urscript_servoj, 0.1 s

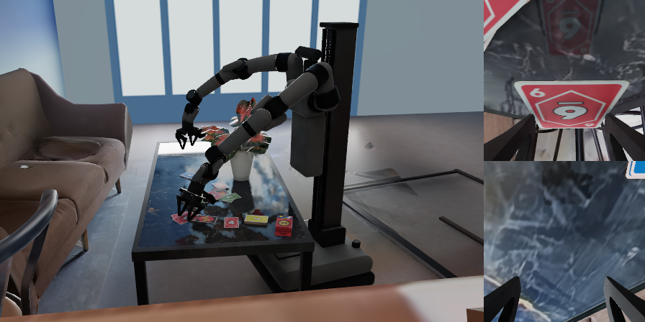R joints -79 44 -108 -44 -5 -36 -39, 430 -436 113, 3 -9 -100, 85 53 -2, 66. L joints -69 12 -103 -35 -37 -13 -27, 604 221 59, 47 20 -86, -40 91 -1, 53. Camera 924 1693 820, -33 -88 -34, -94 35 0
servoj([-1.3750, 0.7690, -1.8935, -0.7761, -0.0819, -0.6324, -0.6878]) # right
rq_move(67) # right
servoj([-1.2105, 0.2026, -1.7923, -0.6082, -0.6493, -0.2334, -0.4662]) # left
rq_move(104) # left

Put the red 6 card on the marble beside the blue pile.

rq_move(62) # right
servoj([-1.2111, 0.1986, -1.7885, -0.6000, -0.6495, -0.2339, -0.4758]) # left
rq_move(114) # left
